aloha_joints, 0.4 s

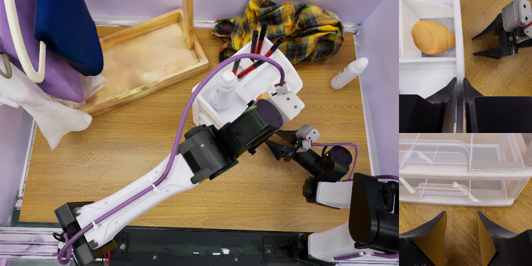R joints -13 107 18 73 -59 -13, 339 -235 40, 68 72 -14, 73 -68 -1, 40. L joints -57 117 118 -41 -6 -5, 315 -146 225, 50 -58 -64, -76 -65 0, 9. Camera 146 -4 826, 24 0 -97, 2 -100 1
[-0.990, 2.046, 2.064, -0.710, -0.097, -0.080, 0.10, -0.222, 1.875, 0.314, 1.283, -1.023, -0.233, 0.47]

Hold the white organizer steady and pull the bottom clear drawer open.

[-0.987, 2.113, 2.172, -0.755, -0.137, -0.114, 0.00, -0.216, 1.895, 0.343, 1.261, -1.031, -0.236, 0.48]
